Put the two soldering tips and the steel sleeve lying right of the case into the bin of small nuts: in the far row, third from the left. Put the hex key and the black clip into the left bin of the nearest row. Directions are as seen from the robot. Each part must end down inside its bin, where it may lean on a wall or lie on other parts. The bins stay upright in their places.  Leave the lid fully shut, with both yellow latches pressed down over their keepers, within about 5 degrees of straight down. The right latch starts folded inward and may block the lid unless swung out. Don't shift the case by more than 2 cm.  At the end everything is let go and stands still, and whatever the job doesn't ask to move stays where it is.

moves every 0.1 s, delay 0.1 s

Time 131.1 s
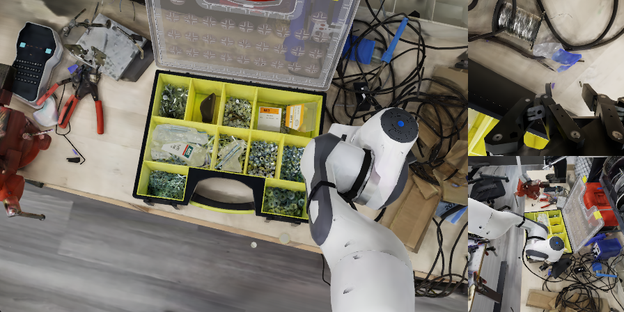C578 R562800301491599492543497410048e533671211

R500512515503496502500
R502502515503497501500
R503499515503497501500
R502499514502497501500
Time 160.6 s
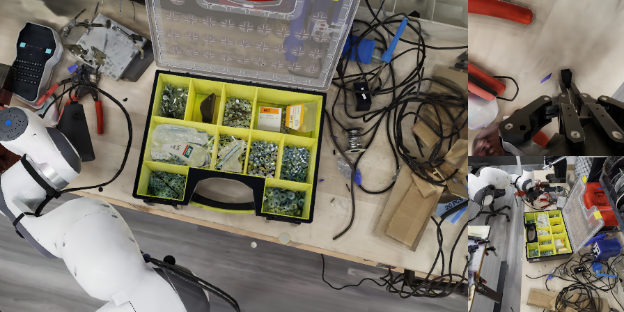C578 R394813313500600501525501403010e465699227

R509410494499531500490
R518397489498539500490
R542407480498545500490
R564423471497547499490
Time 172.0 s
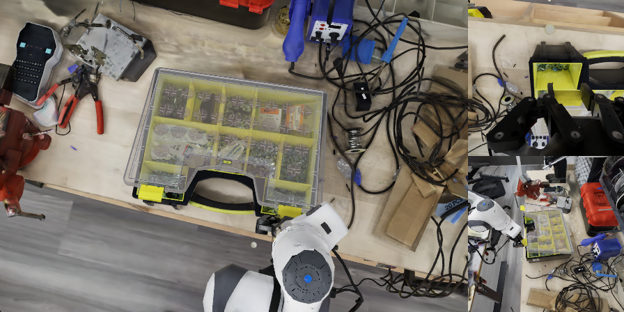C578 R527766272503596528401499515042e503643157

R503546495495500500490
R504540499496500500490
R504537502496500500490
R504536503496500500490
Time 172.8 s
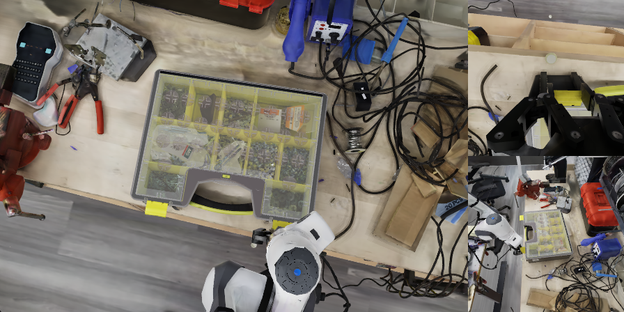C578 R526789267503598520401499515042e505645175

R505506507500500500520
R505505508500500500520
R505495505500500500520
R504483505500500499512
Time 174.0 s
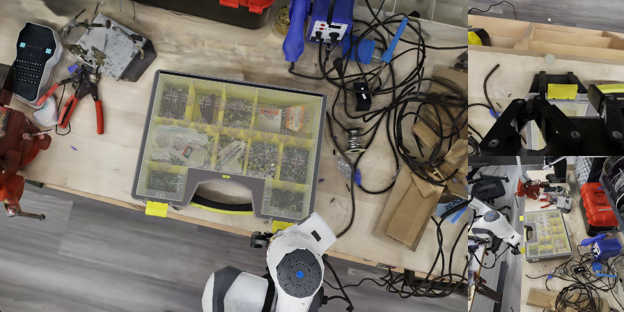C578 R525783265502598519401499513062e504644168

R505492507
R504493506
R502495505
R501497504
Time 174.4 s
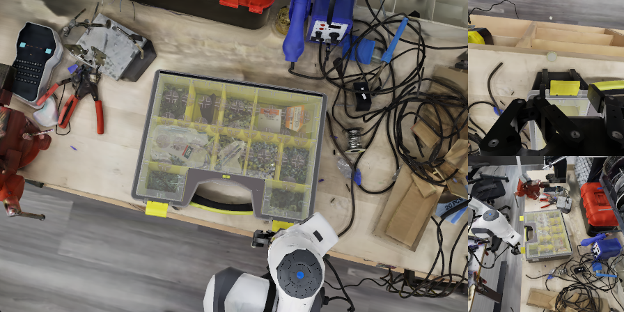C578 R527781266503598520401500515062e504644167

R500499503
R500501502
hold
R500502500
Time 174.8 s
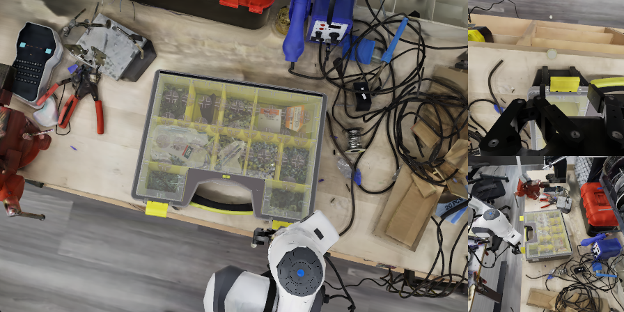C578 R527780266503598520401500515062e504644167

R500502500
R500502500
R501502500
R501502500
R501502500
R500502501
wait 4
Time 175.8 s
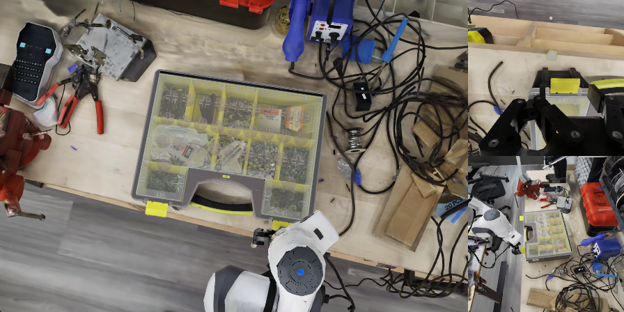C578 R527781266503598519401500515062e504644167

hold
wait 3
R500500500500499500460
R500501500501499500460
R500501500500499500460
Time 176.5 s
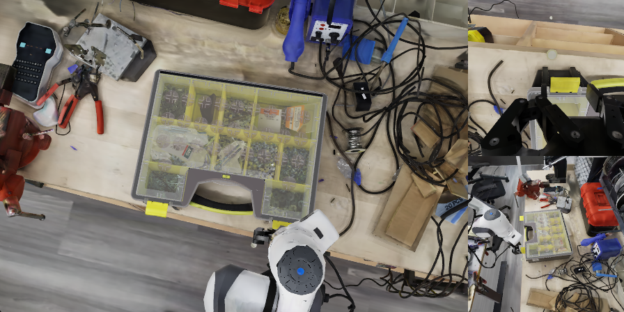C578 R527781266503598519401500515054e504644167

R500502500501499500460
R500509500501499500462
R500515499501499500472
R499526497500499500482
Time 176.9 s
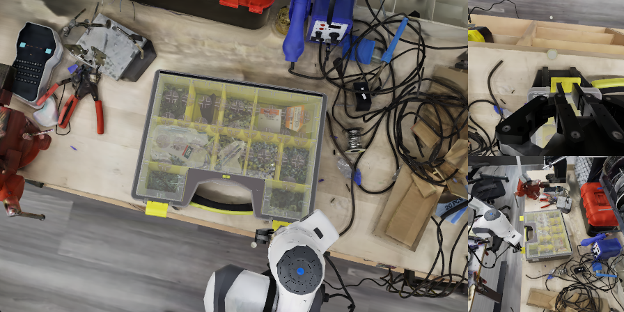C578 R527782267503598520401500515013e504644169

R498535496500499501492
R497535499
R497532502
R499523506
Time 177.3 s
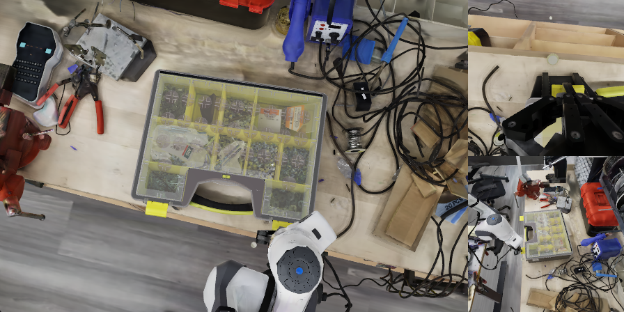C578 R527790267503598520401500515000e505645176

R501514511
R502508515
R502505518
R501504518
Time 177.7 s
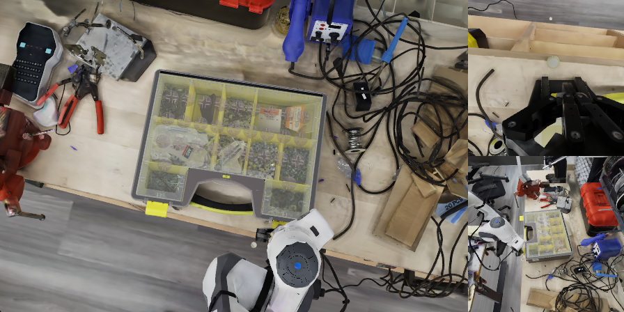C578 R527795268502598519401500515000e505647183

R501504518
R501501518
R501499518
R501497517
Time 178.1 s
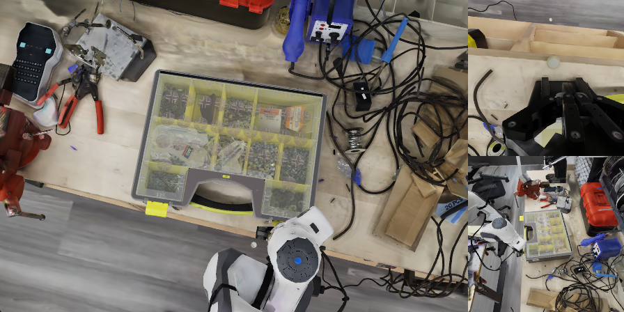C578 R527797269502598518401499515000e505648186

R501496517
R501496517
R501496517
R501496517
R501496516
R501496516
R501496516
R501495516
R501495516
R501495516
R501495516
R501495516
R501495515
R500494507
R499493498
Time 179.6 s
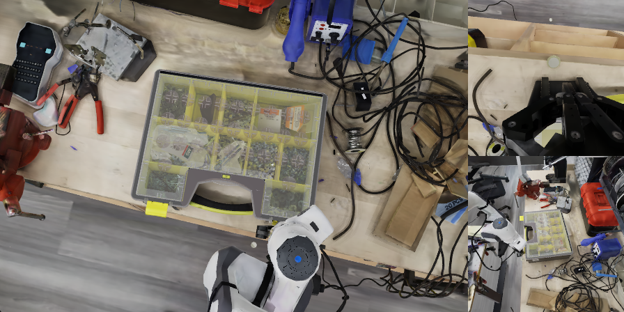C578 R527797269502598518401499515000e505648186

R490477489
R482461480
R461444483
R443433486
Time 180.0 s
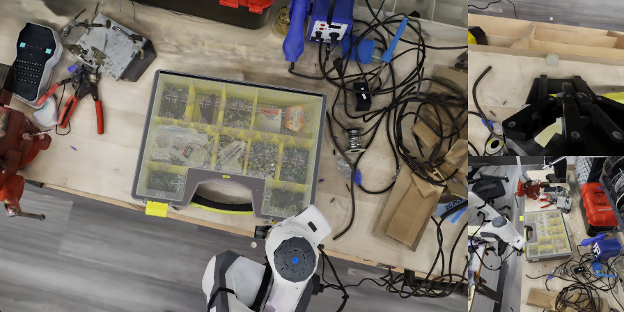C578 R525794270503598519401500513000e504647182

R422446489
R411464491
R407484490
R409497492498503499500
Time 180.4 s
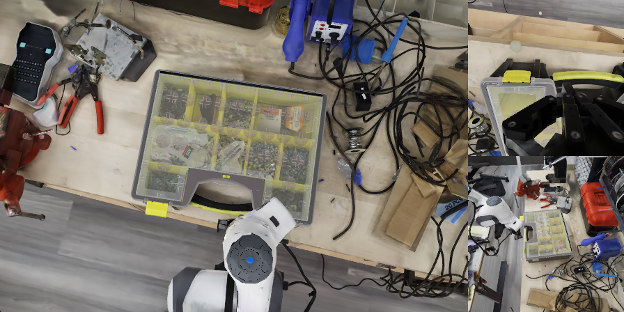C578 R502778272501598522401499512000e500644167

R413501495498503499500
R415501501498503499500
R421504505497503499500
R426507507497503499500
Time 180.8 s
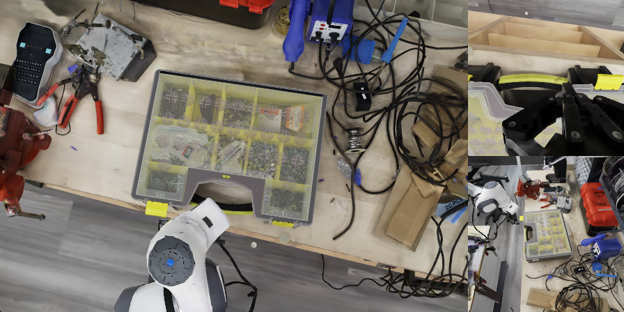C578 R473776273501597523401498512000e495644168

R448520506497503499500
R467532505497503499500
R488543502497503499500
R498548501497503499500
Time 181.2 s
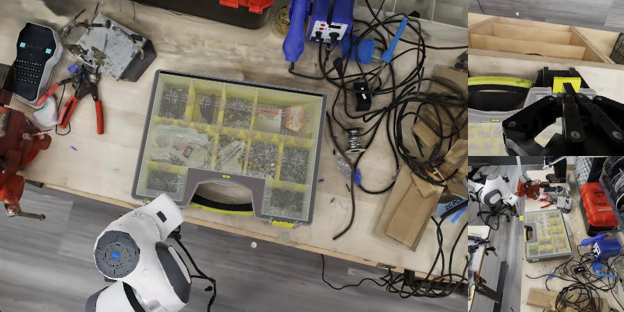C578 R456780275502598522401499512000e493646176

R502543504498503500500
R503536507
R503525511
R503516513
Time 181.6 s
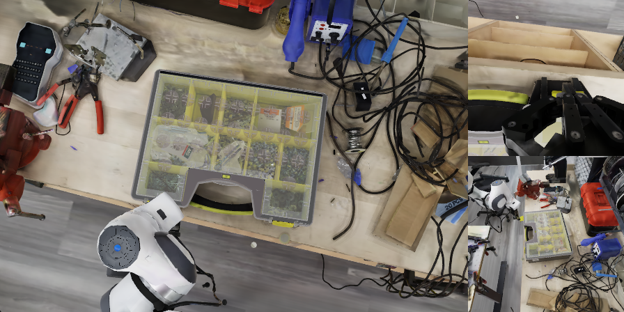C578 R455791276502598520401499513000e494649188

R502511514
R502508514
R502507513
R503506513
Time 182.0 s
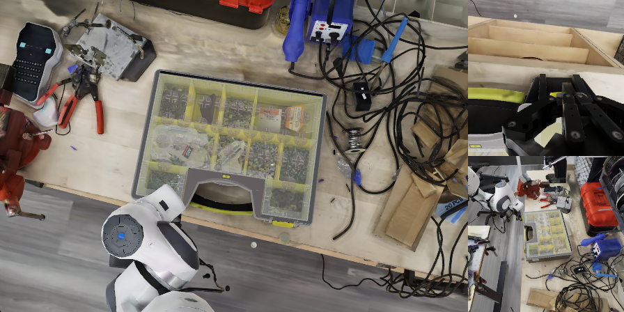C578 R455795280501598519401499514000e494652194

R504504513
R504502512e495503505
R505500512e495502504
R505499512
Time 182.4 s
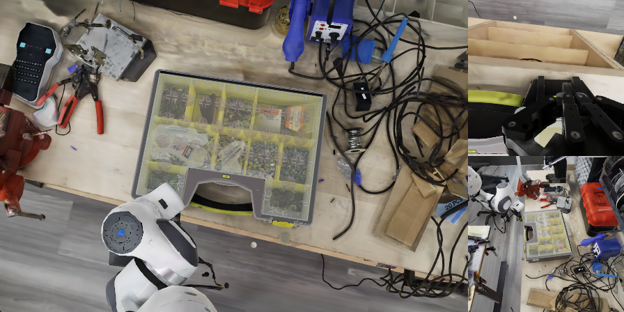C578 R454796280502598519401499514000e494653196

R505498511
R505497511
R505497511
R505497511
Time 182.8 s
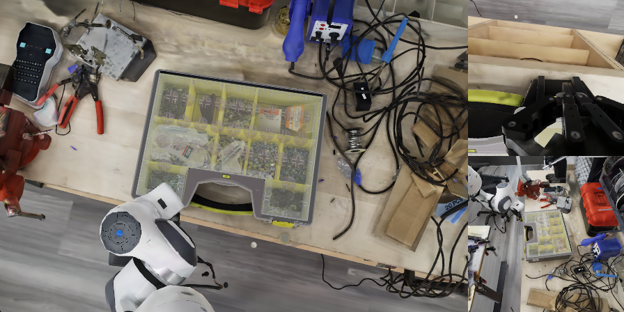C578 R454797280502598519401500513000e493653196

R505497511
R505497511
R505497511
R505497511
R505497511
R504494502
R503492494
R501474477501502500540
R498457460501502500540
R499435450501501499540
R506421444501500497540
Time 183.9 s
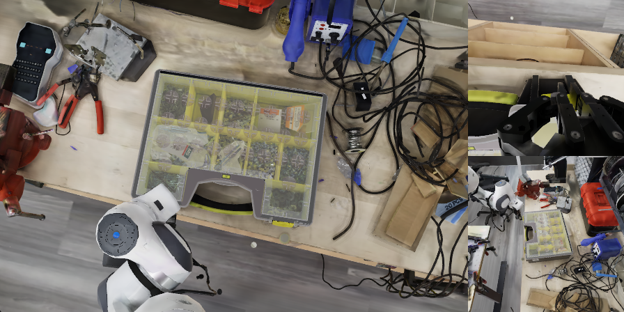C578 R450792278499598519401496515018e493651191

R514429450501500495540
R517442457501500495540
R518467466501500496540
R517487474500500497537
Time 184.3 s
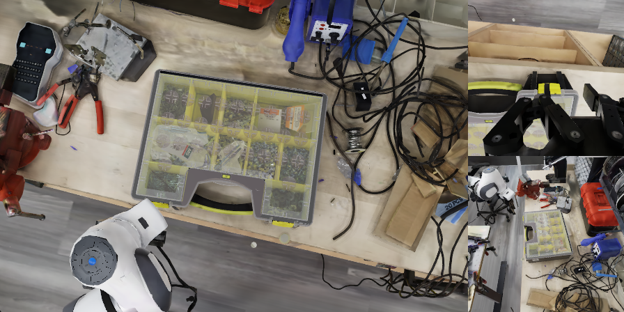C578 R449771270501598521401497515056e492644168

R516499480499500498528
R514504483498500498518
R512504485498500499509
R511503487
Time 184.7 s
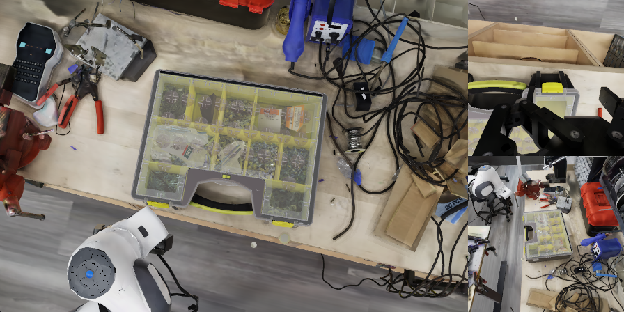C578 R450769267502598521401498515088e492644162

R510501489
R507499492
R503497494
R501497497
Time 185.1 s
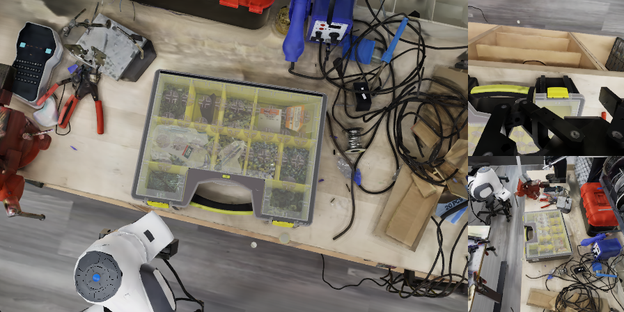C578 R453770264502598520401499515088e493644160

hold
hold
R499502502
R499502502
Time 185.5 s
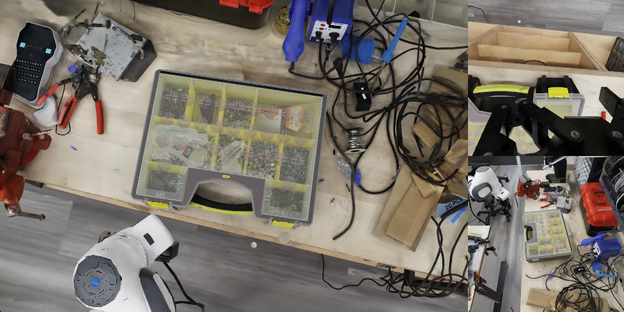C578 R453769264502598521401499515088e493644158

R499502502
R499502502
R499502502
R499502501
R499502501
R499502502
R498501502
R498500502
R498499503
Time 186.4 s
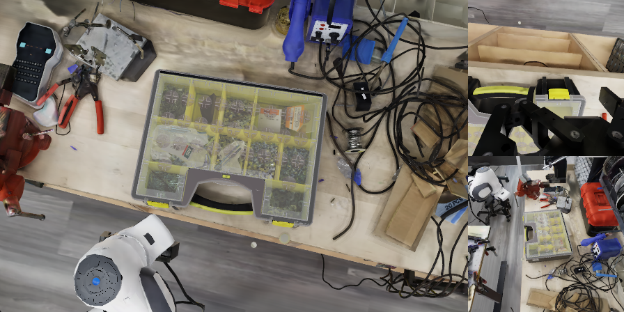C578 R453770263503598520401500515088e493644159

R498499503
R499499503
R499499502
hold
hold
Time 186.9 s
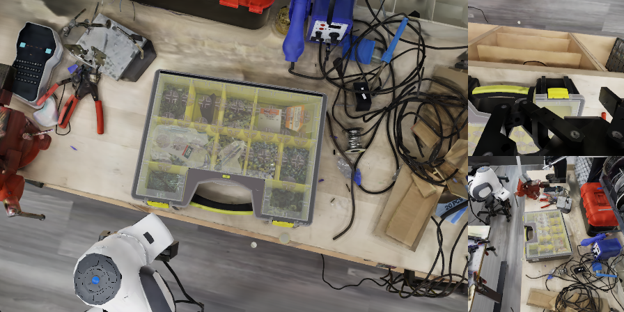C578 R453770264502598520401499515088e493644159

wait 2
R509500501499500501460
R518500502499499502460
R543501504498499505460
R564502505497498508460
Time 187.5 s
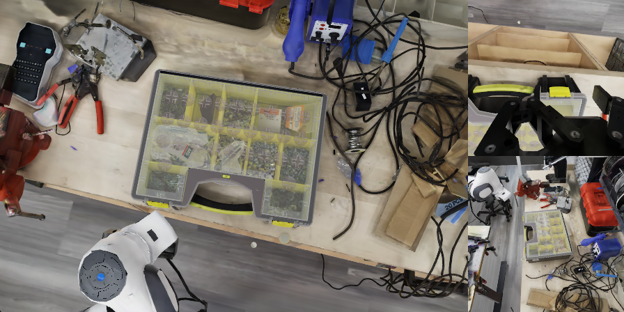C578 R455769265501598519401498514070e494643160

R582503504497497511460
R591502503498497513466
R592500502499496513476
R589499500498496514486
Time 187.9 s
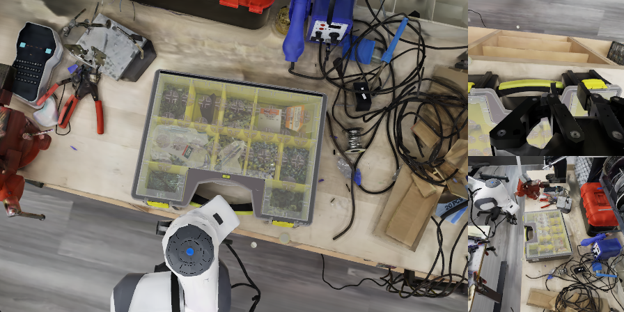C578 R480771270491598515402489513029e499643161

R585499499497496514500
R583498503496496514500
R584498509496495514500
R587500513496495514500
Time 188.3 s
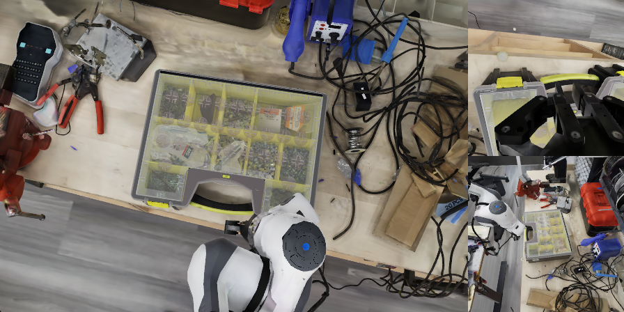C578 R509770269477596512404475511020e506644164

R590503515495496514500
R592506517494496513500
R593507518494496513500
R594508519494495513500
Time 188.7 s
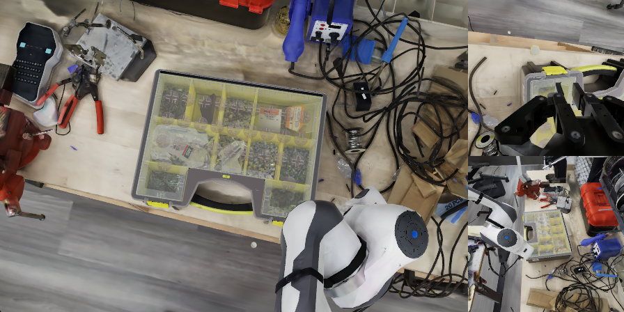C578 R536769271463592509408462508020e510646176

R594511521494495513500
R595514521494495513500
R587533524494495513500
R578551526493495514500
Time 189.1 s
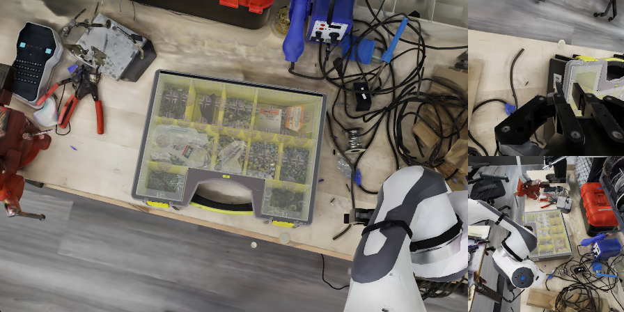C578 R564770274451587504413451507020e519656198

R552573528493495514500
R529587528493494514500
R504581523495495511500
R488567517496496508500
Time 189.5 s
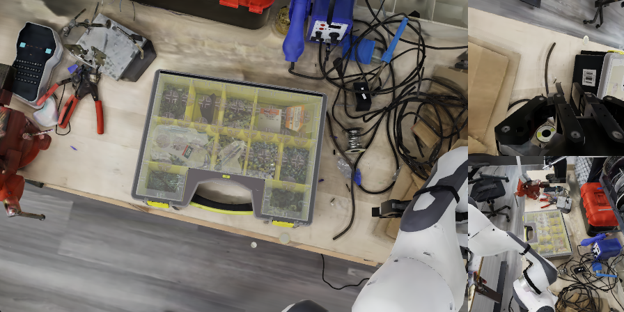C578 R579789279440580498420441507020e535677215

R482544512498498504500
R482526508
R490509507
R496501505
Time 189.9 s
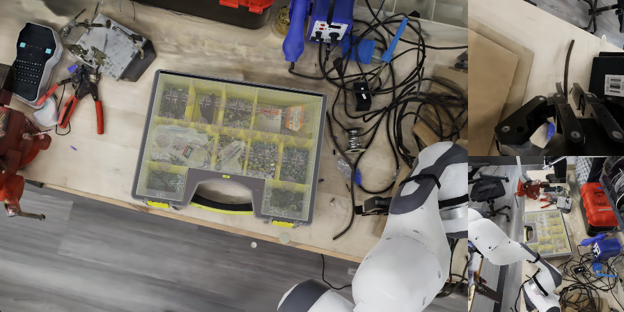C578 R574805282436577493423436506020e539690222

R498499503
R499499502
R499499502
R498498501
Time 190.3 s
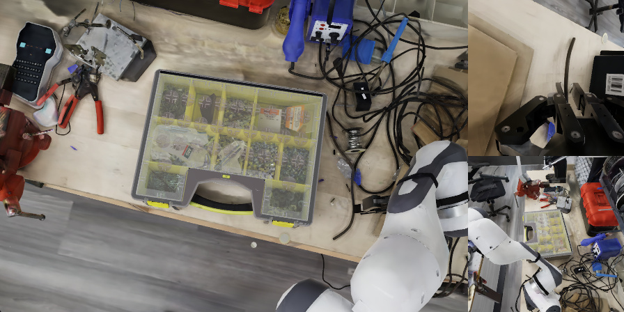C578 R574805283436577493423437505020e539690222

R498498500
R497498499
R497498499
R497498498
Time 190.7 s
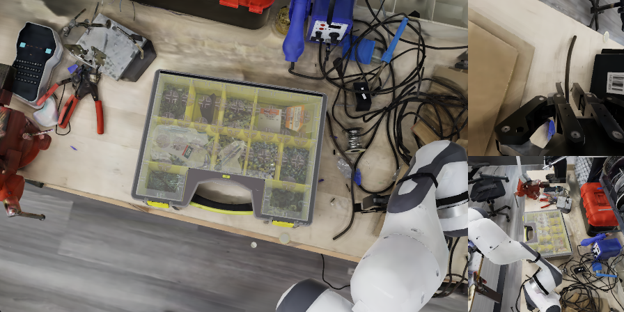C578 R574806283437577494423437505020e539690222

R498498498
R499498499
hold
hold
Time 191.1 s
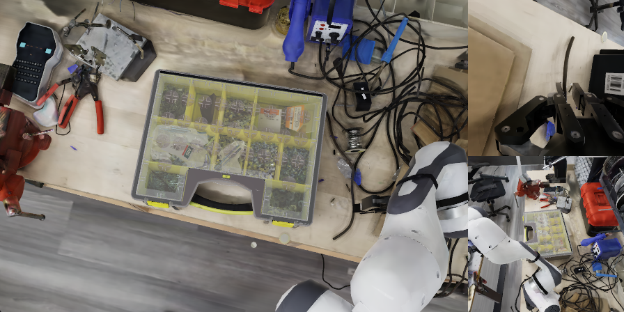C578 R573805283436577494423437506020e538689221

hold
hold
hold
R498505499500500501500
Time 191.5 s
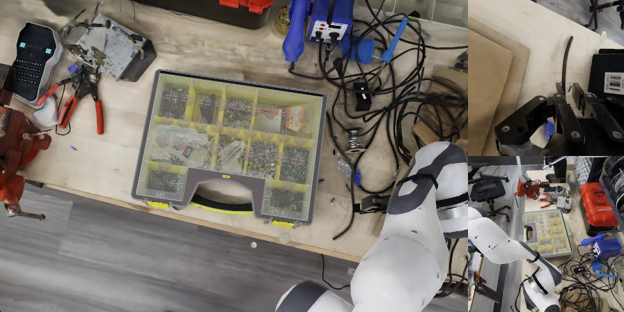C578 R573805283436577495423437506020e538688221

R494509498500500502500
R491513498500499503500
R490516498500499503500
R493514500500499503480
R497511500501499502480
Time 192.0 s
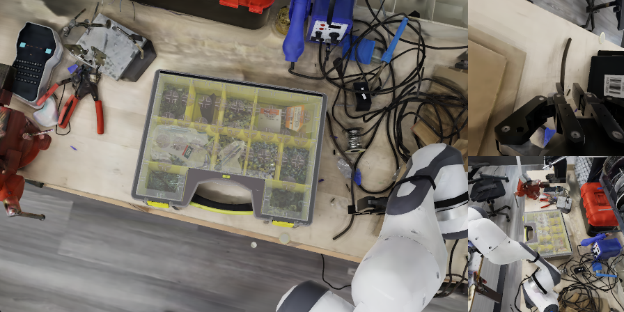C578 R570807282434575494425435507019e539689221

R501508501501499501483
R503507501501499500494
R503505501501499497495
R503503501501498494495
